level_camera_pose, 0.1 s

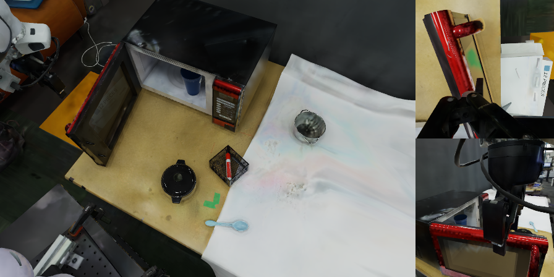R -461 639 497, 1 100 1, -86 1 51, 76. Camera 966, 0 89 46, 100 0 0
R385660374501600501414501551076

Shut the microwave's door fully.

R386669374501600502413500550035
